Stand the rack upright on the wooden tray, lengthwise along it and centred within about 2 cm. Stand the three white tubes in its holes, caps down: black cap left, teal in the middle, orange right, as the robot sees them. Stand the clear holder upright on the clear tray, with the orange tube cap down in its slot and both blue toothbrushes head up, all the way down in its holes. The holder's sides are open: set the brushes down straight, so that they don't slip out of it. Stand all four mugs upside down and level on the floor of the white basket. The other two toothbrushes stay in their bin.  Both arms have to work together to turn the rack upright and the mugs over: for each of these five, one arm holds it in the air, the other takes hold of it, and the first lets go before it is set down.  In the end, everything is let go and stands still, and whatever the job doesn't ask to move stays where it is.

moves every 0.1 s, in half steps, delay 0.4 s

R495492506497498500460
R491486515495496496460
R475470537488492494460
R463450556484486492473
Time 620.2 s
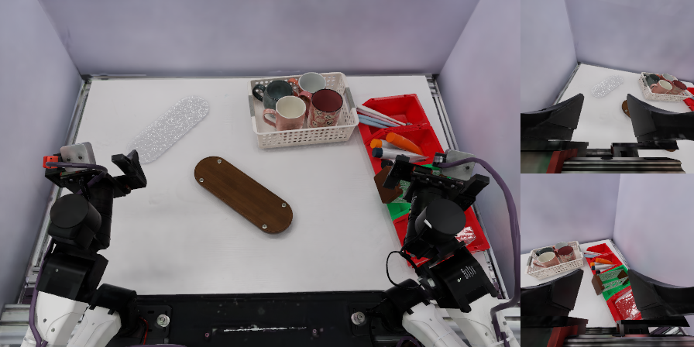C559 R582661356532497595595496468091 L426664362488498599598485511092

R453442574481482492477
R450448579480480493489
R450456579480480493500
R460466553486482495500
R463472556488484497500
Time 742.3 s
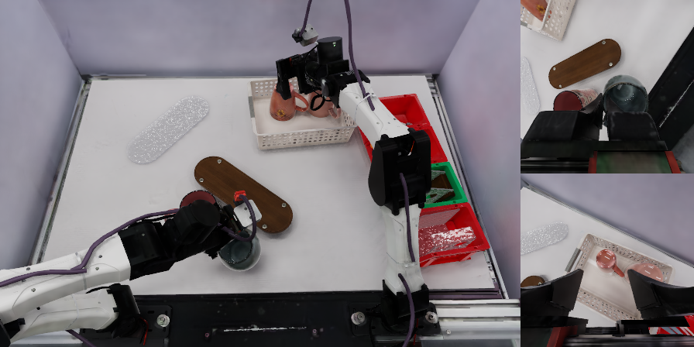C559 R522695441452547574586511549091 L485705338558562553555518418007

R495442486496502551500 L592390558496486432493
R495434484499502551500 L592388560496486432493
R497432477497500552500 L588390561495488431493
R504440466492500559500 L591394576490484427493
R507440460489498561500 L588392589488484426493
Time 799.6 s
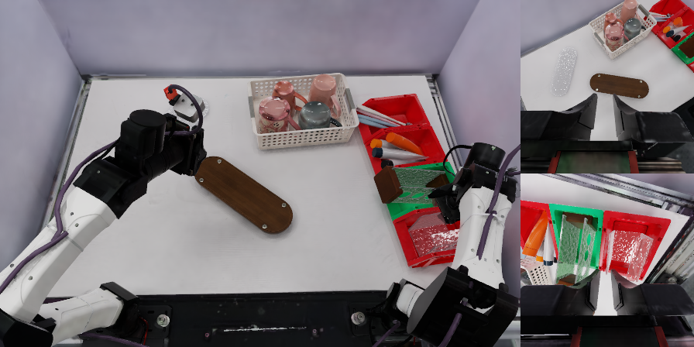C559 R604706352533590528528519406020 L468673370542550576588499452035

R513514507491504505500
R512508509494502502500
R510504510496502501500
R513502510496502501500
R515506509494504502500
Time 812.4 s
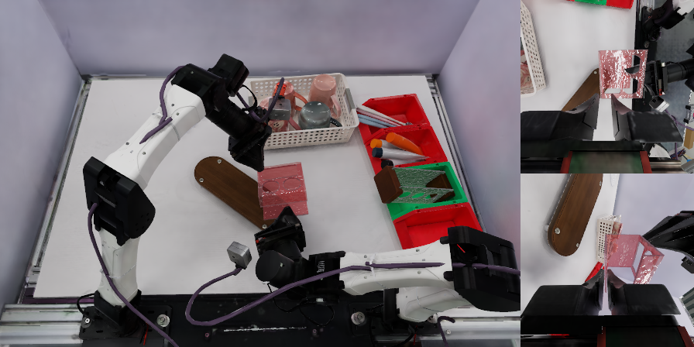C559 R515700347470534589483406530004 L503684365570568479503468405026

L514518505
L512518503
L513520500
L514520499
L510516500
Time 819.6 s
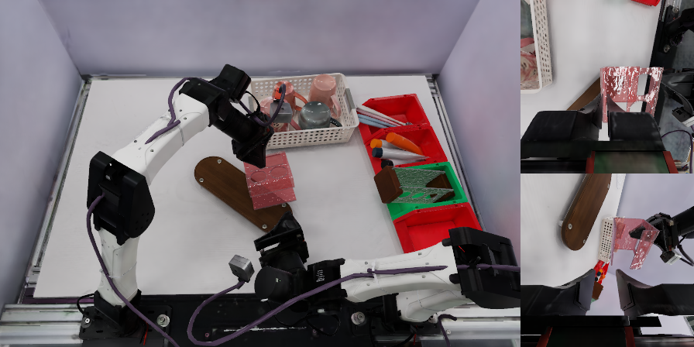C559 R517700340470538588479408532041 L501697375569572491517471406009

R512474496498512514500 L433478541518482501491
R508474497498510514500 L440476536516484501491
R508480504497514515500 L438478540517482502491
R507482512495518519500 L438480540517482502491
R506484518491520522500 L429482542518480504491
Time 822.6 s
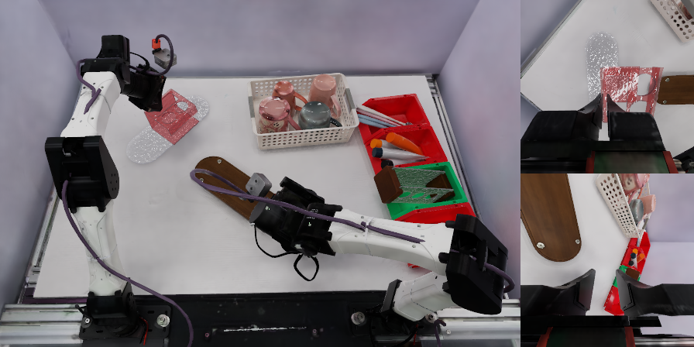C559 R526703356501557582552429548041 L430706428538579548578501437009

R512504531485538537500 L486518495490494500491
R516504538485542539500 L488520494489494499491
R517502535486544541500 L492514493492494499491
R513502533487542543500 L495504494494496499491
R514500532489544541500 L499494496
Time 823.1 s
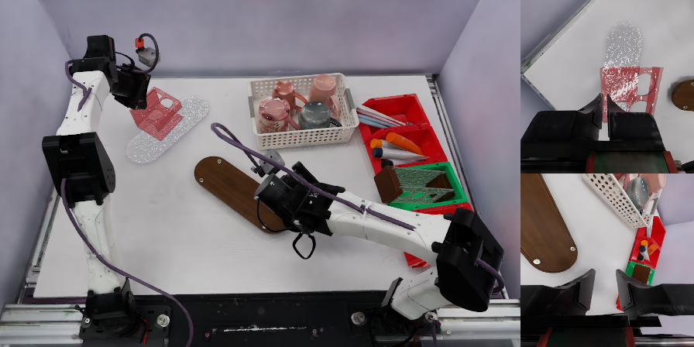C559 R529705362509563577574444538041 L419711432531581550583503444009

R516500533489544541500 L499494496
R516500533489544541500 L500494497
R517498532490544540500 L499494498
R517496532490546540500 L499492498
R517496532490546540500 L500492500
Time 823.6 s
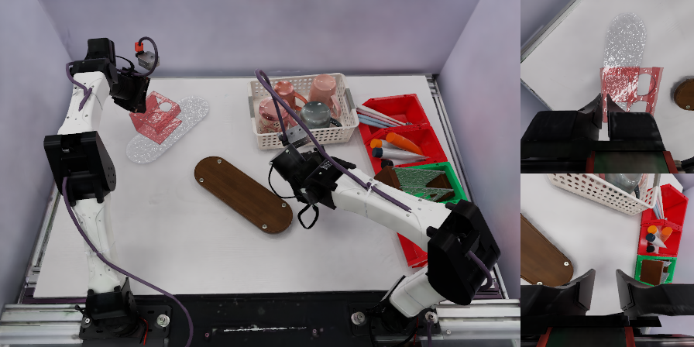C559 R535706370515570569592464517041 L418714431531582548584501445009

R520494533493546540500 L498494501
R523494530493546540500
R525492529493546540500
R523490533495546539500
R526490533495546539500
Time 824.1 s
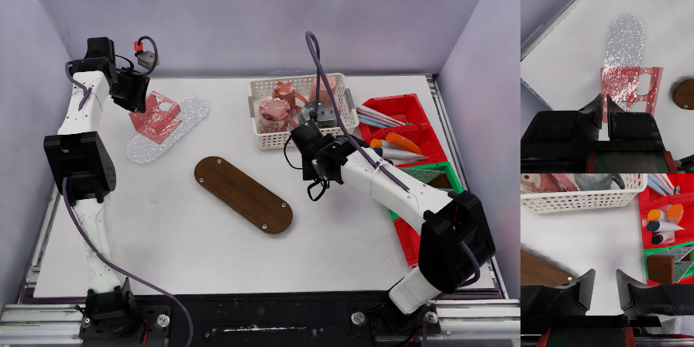C559 R540706378519577561598484489041 L418713431530582548584500446009

R526490533495546539500
R529490531495548539500
R529486531496548538500
R530486530496548538500
R532484528496548538500
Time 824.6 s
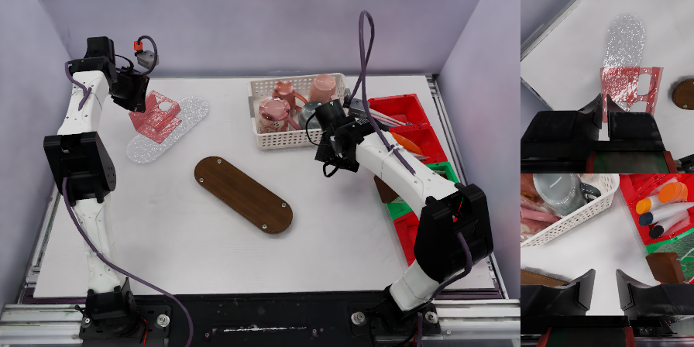C559 R548705386520582554592503461041 L418713431530582548584500446009

R536484528498548540500
R538484526499548538500
R538482526499548538500
R539482528499548538500
R539480528499548538500
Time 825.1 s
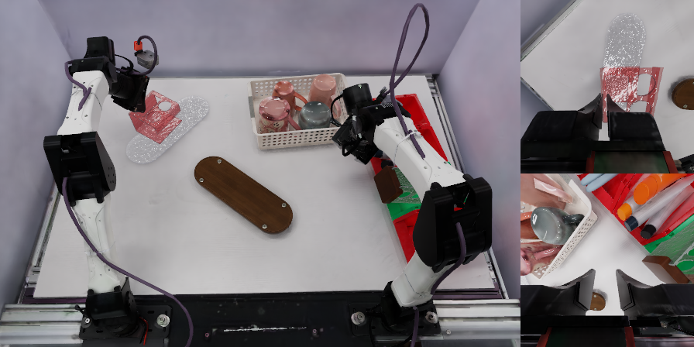C559 R557704393519586547573519435041 L417713431530582548584500446009

R542480525501548537500
R545480523501548537500
R547478522501548537500
R550478522501548537500 L498500501
R547478519501546537500
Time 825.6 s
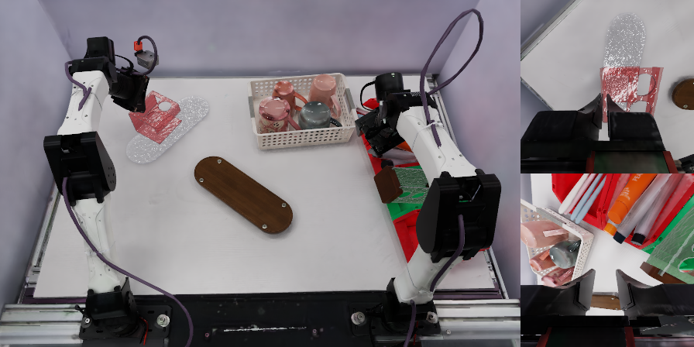C559 R569702399517589542545531416041 L417713431530583548584500446009

R527482512500534530500
R520486510500528526500
R516490508500524523500
R516492511500522523500
R512492509499518518500
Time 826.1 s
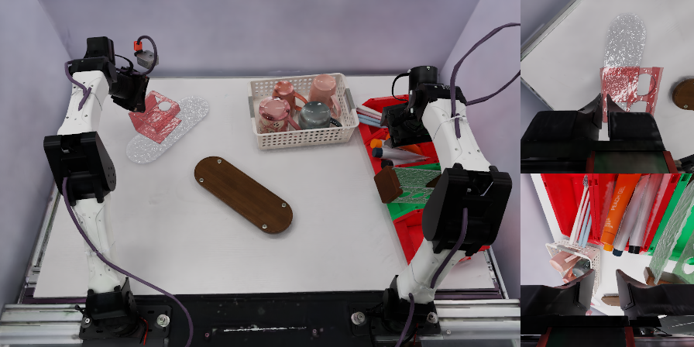C559 R582699404513591539512538408041 L417713431530582548584500446009

R512492509499516516500
R506494508498512514500
R505496506498512514500
R505498506498510514500
R502500506497508512500
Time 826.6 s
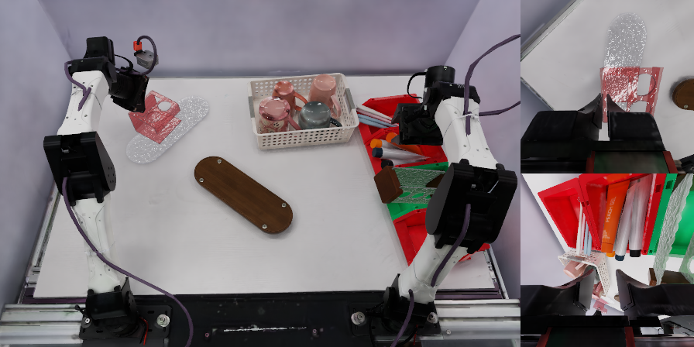C559 R587699406510592537496538407041 L417713431530582548584500447009

R502502506496506511500
R496498505497504510500
R492494503499502508500
R493490500500502507500
R493488500
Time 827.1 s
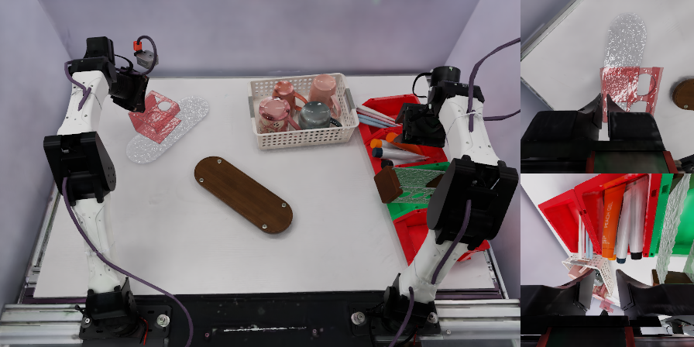C559 R589701407508593535490536407041 L417713431530582548584500447009

R493488500
R493488500
R494490499
R496490501
R497496500
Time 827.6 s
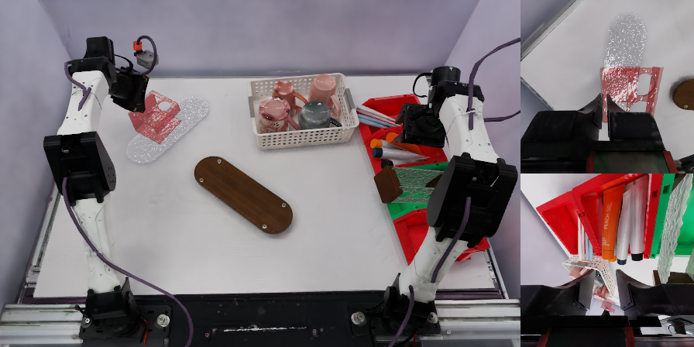C559 R589702407507594534488535407041 L417713431530582548584500447009

hold
hold
hold
hold
R501504502499498498500 L499502498
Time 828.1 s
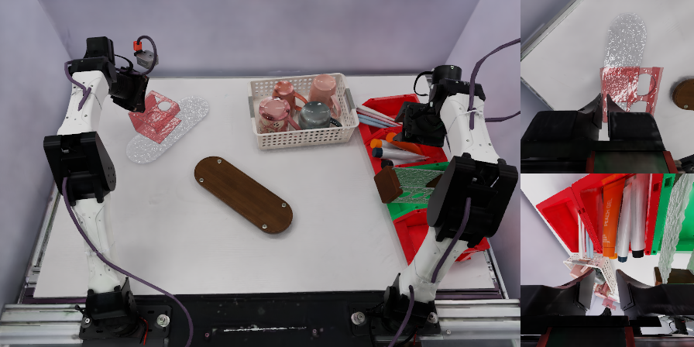C559 R588700407505594535487535407041 L417713431530582548584500447009

R501506502 L497506500
R502516506496494498500 L496514501
R503528508493492498500 L493522500501502502491
R503544510489490499500 L491532502501504502491
R503556510486488498500 L490542500
R500544507489490499500 L493532500
R501540504490492497500 L495528504503504500491
R500534503493492498500 L498524504
R501532504493494498500 L500526503
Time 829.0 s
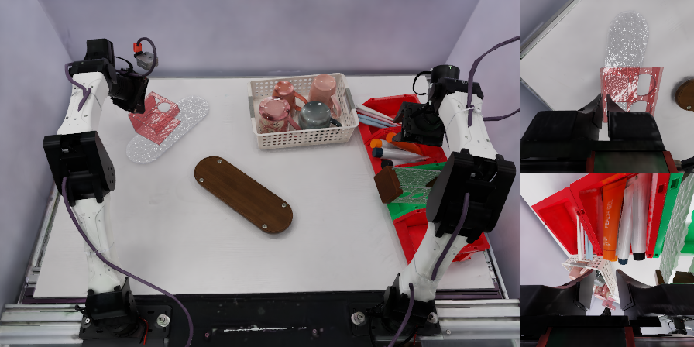C559 R588705409505595531489532406041 L416716431530583548584500446009

R502532506493494498500 L500524500
R503528508494494499500 L502522499
R502524506496494498500 L502518499
R501524504496494498500 L502518499
R500522503496494498500 L502516499
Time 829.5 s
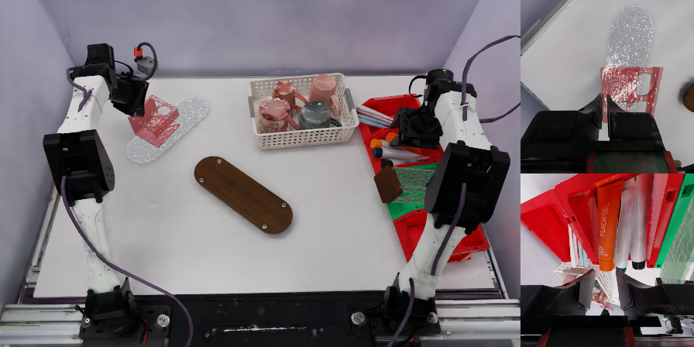C559 R588711410503596526490526404041 L415719432530583548584501446009

R501522504496496498500 L500516497
R501520504 L502514496
R501514504 L502514496
R502510503 L502512496
R502508503 L502512496
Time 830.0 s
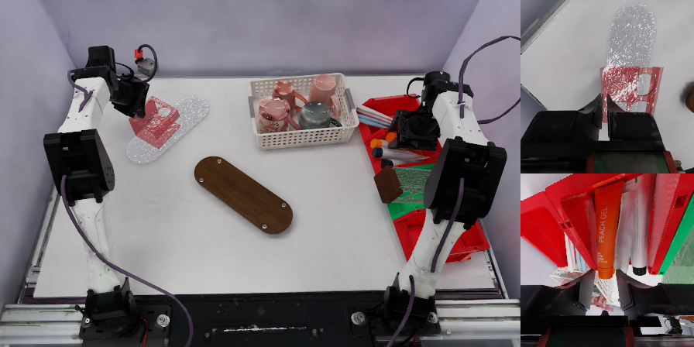C559 R588715410503597524491524403041 L415720432530582548584502446009

R502508503 L502508496
R502508503 L502504496
R502508503 L502504496
R502504503 L502504496
R502504503 L502504493
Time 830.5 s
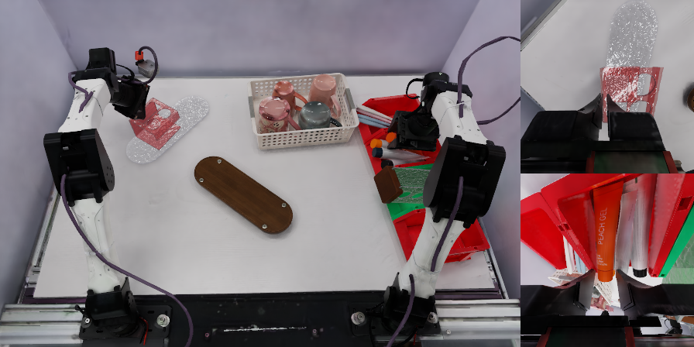C559 R588715410503597523491523403041 L415721432530582548584501445009

R501502502 L502504493
L502504493
L501504494
L501504494
L501504494
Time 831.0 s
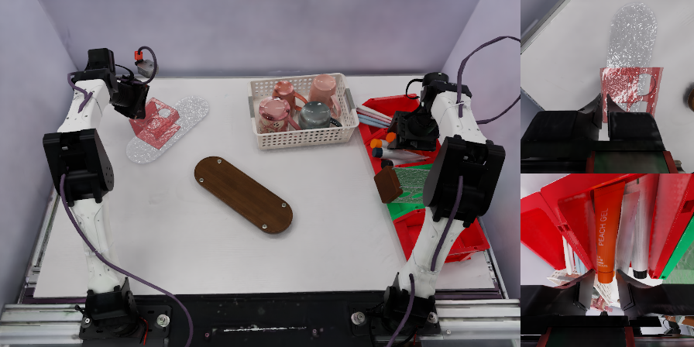C559 R589716411503597523492523403041 L415721432531581549583502445009

L501504494
L501504494
L501504494
L498504494
L498502494
L498504494
L501504494
L499504496
L499502496
L498502497
hold
R500502497497500500460 L499502498498500501518
R500502497497500500460 L499502498498500501517
R498504494496500501471 L499502498498500501516
R500504493496500501472 L500494513506502501500
R498502494496500501472 L499486518510502500500
R498500494 L500480520513502500500
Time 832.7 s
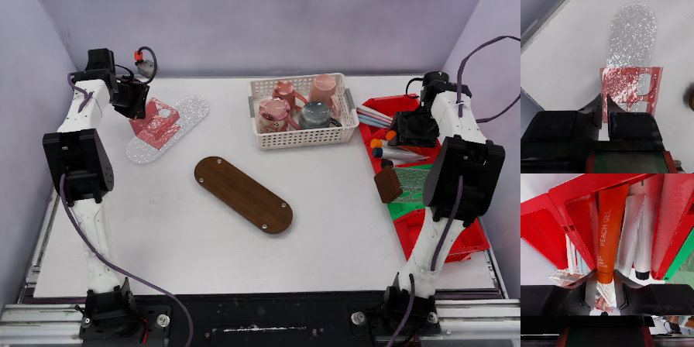C559 R589716412504597525492525404029 L415722430531583546583500445024

R496482495 L500462520516502501500
R494466495 L501444522518502501500
R489436496 L504422522523502500500
R485408497 L507400520526502500500
R480386497 L524380512525502493500
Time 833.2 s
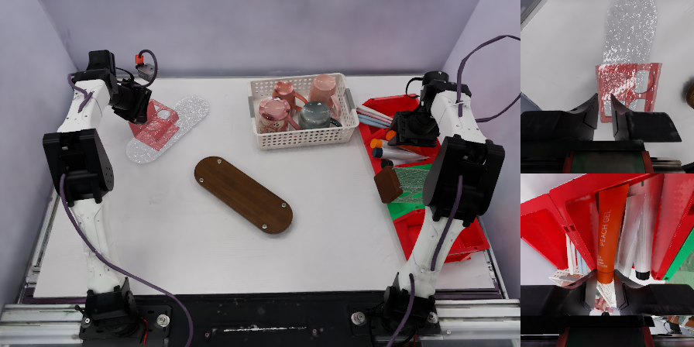C559 R589716412504597524492524403029 L415723429530584545583499445025

R478378497505498504490 L539364505523502487500
R470386488505496506490 L562362492515500476500
R463400481503492508490 L585372483506500468500
R460422475502492509490 L589394475499500466500
R450426471507484510490 L596410464491500462500
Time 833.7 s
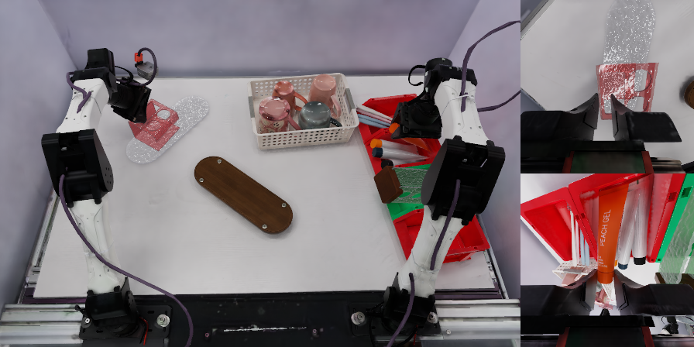C559 R588702412506597523494523403029 L415718429530583547584501445025

R440424468513476510490 L596416454487500460500
R438422469517474512490 L588418457490498460500
R429406466525466513490 L592424452485498458500
R424398463532460516490 L597424448484498457500
R429410466531462514490 L586426454487498460500
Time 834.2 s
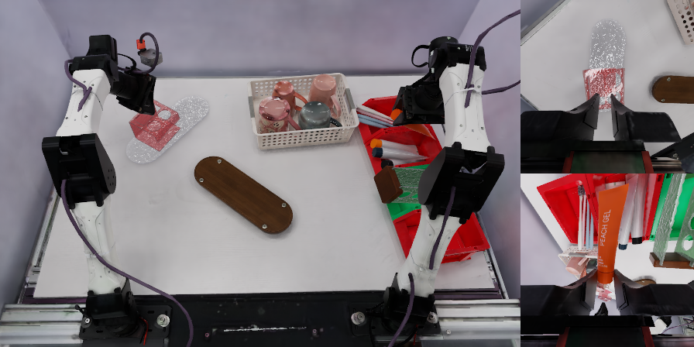C559 R583691408504598522499522402029 L427707424541581542583486446025

R424426473532460516490 L591426450484498459500
R421438485534456514490 L593430444481496459500
R431450495531462514490 L582436449482496463500
R426452506537458515490 L585436443478496461500
R423454511542456515490 L586432441475496461500
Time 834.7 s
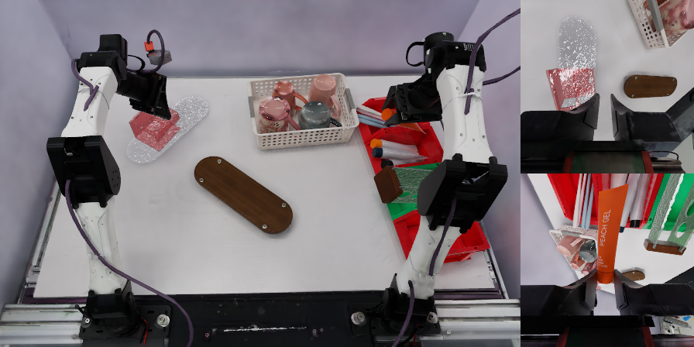C559 R573680401497596529515529406029 L440703416554578531580464452025

R431458512539462515490 L572436450479496463500
R424454513543458517490 L576432441475498464500
R421450515548456516490 L580428436472496461500
R434452513542462515490 L567432446476498465500
R426448509545458516490 L572426440472496464500
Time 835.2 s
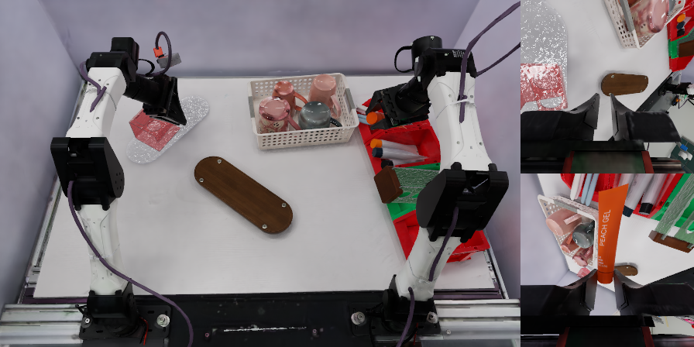C559 R562681398487593533534536413029 L453699407565573520574444462025

R423446509549454518490 L575422437469496463500
R434450506543460517490 L561428448476496468500
R426448502546456517490 L562424442473498468500
R423444501550452519490 L560420441472496466500
R413448491555446519490 L556424442470496468500
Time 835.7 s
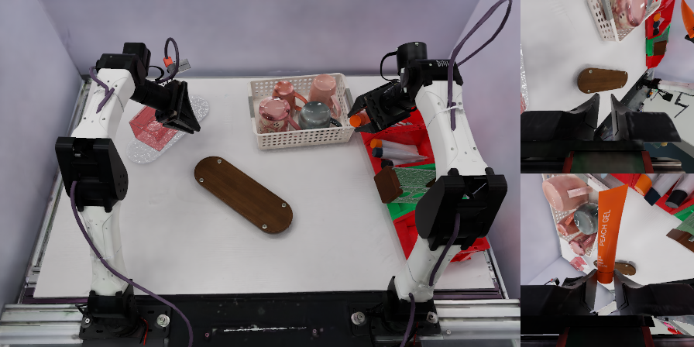C559 R553681398477589539547545424029 L462696400573567510567430475025

R408446485556442520490 L551426445474496470500
R407444484559442520490 L539432462483498475500
R410442481561442521490 L528440474491498479500
R413444479563442522490 L521446481497500482500
R415442475563440522490 L516450485501500484500
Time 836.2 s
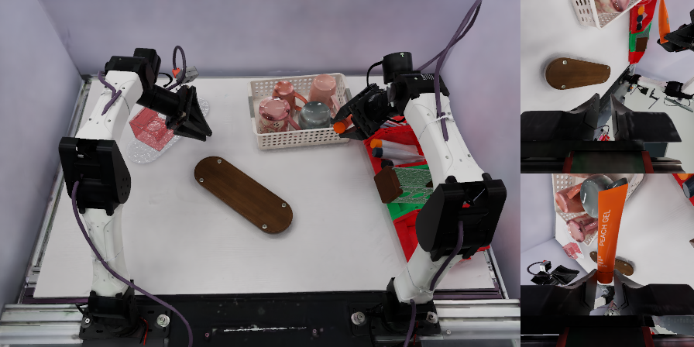C559 R543683394465583543560555443029 L470690391580559499559420492025

R417440471564440524490 L516452485502500486500
R417440468564440524490 L516454488505500486500
R418442459564440524490 L516454488505500486500
R421442457565440526490 L514458489506502488500
R425444455565440526490 L511470494505502491500
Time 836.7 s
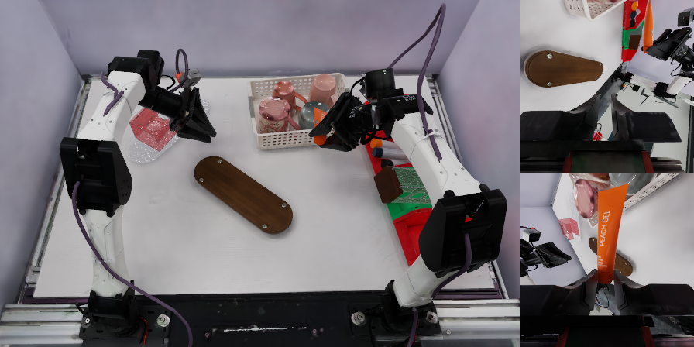C559 R530685387448573545570566473029 L473688389583556496556417498025

R426446453566442527490 L506488501504502495500
R420460461566442527490 L502500503
R414472467568442529490 L499506506
R413486479565444528490 L499506506
R416490486560448529490 L499506506
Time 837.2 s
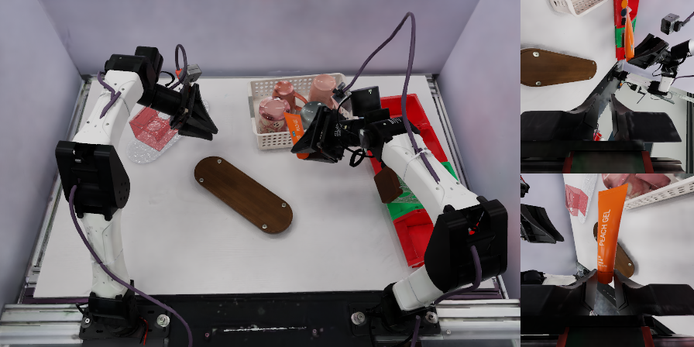C559 R520688378433562541570571507029 L475681387586551497551414497025

R422492494555454529490 L499506506
R442482500545464526490 L499506506
R451474495542468525490 L499506506
R457468493541472524490 L499506506
R457470487538472524490 L500508503
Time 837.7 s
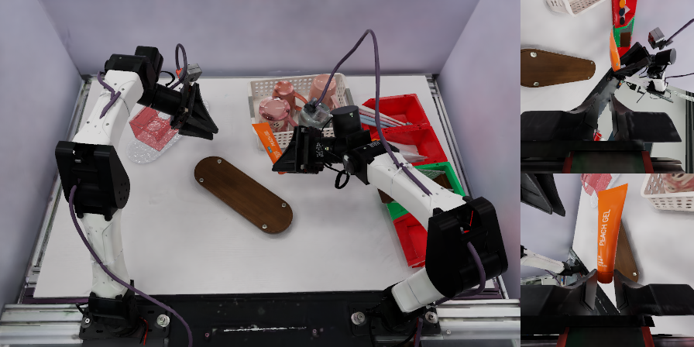C559 R507696372419548533558570542029 L475681386586551497551414497025

R458476485531472521490 L500510503
R463474485529474521490 L498512501
R469470489529476521490 L498510501
R472468486527478519490 L500510500
R472468484527478519490 L499506498
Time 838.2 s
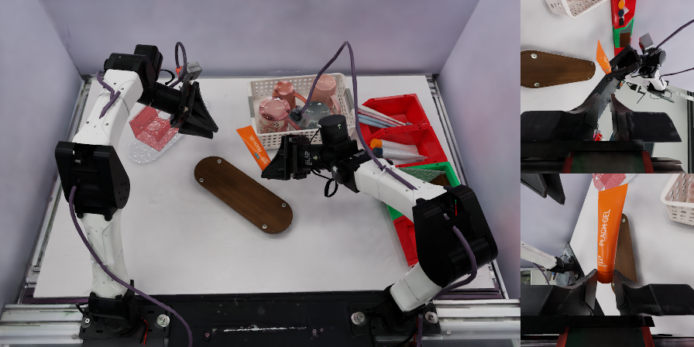C559 R502701371414542530552567554029 L475680387586551497550414495025

R471470482525476519490 L499504498
R475470484525478519490
R479466486522480519490
R483462488521482517490
R483458488519482518490
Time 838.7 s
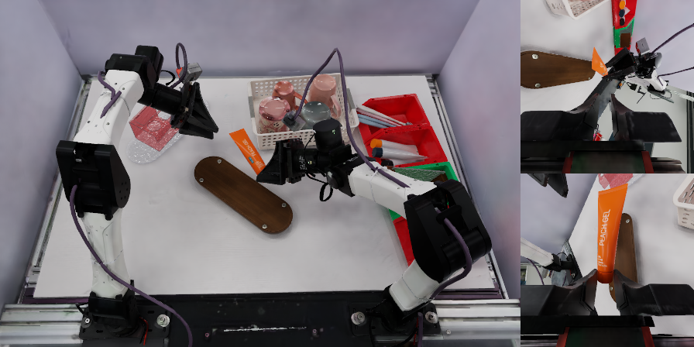C559 R499703370412539528548564560029 L475681387586551497551414496025

R485458487519482518490
R485458487518484517490
R486460488517484515490
R488464491515488513490
R492468496511492511490
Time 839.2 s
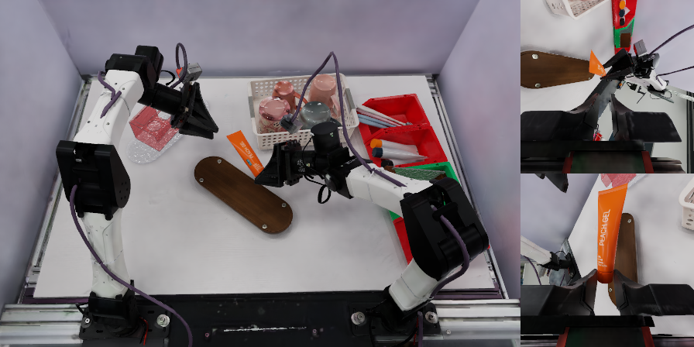C559 R498704370411538527546564562029 L475681387586551497551414496025

R494474499509496508490
R497482500506498505490
R501488502
R501496502
hold
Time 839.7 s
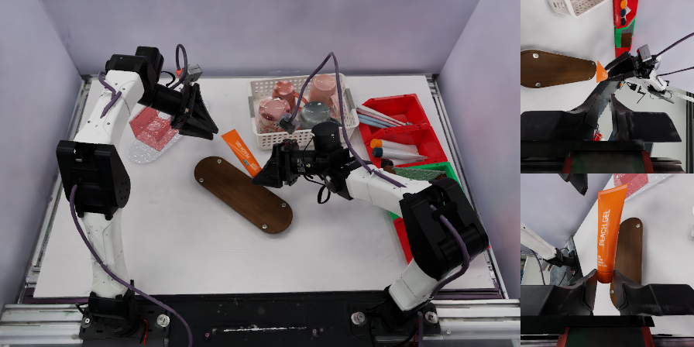C559 R496701368408531523538563568029 L475682387586551497551414497025

R503506500
R503506500
R503506500
R501504502
R501504502
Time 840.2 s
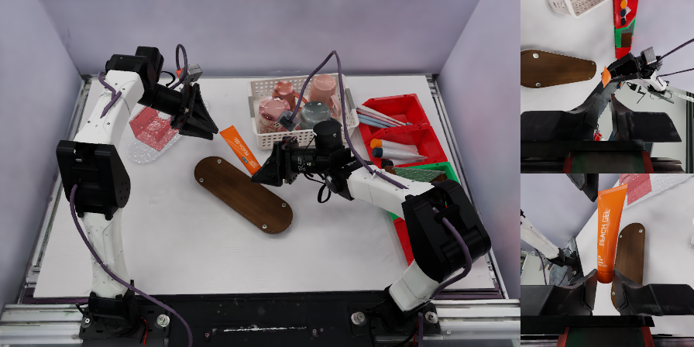C559 R496699368407528523536561570029 L475682387586551497551414497025

R502504503
R501504502
R501504502
R501504502
R501504502
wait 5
L500500500500500500516
L503500500500500497516
L511508501501500494512
L518514504503502490500
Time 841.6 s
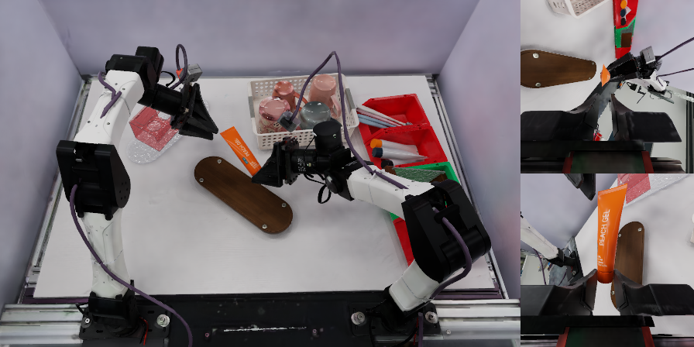C559 R496699368407529523537562570029 L475682387586551497551414497025

L532516503505502486500
L541508504508502484500
L541500504508502484500
L539486508509502485500
L533478510510500487500
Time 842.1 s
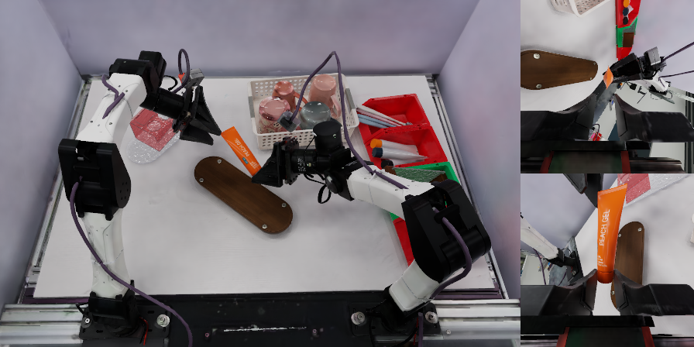C559 R496699368407529523537562570029 L476687387586551495551414497040

L528478506509498488500
L524480502504498489500
L522478503504498489500
L516476505504500492500
L517478502504500492500
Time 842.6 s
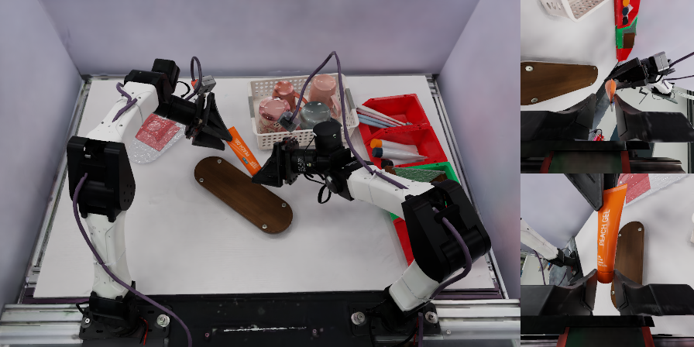C559 R496699368407529523537562569029 L483691387587548495548412495040

L518480501504500492500
L516480501504500492500
L511480501502500493500
L506476501502500493500
L503476500502500493500
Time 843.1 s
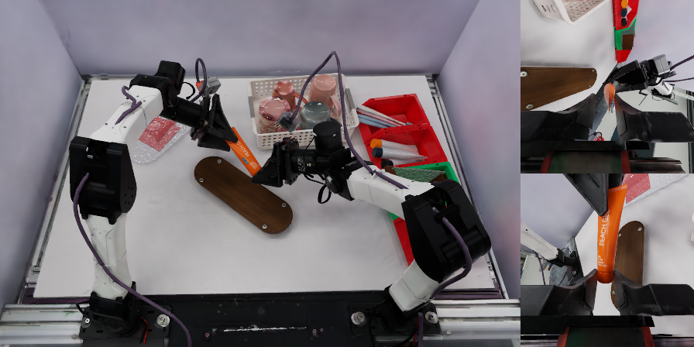C559 R496699368407529523537562569029 L485692387588547495547412495040

L503476500504500495500
L503476500504500495500
L503476500504500495500
L503478500504500495500
L501482502
L501490502
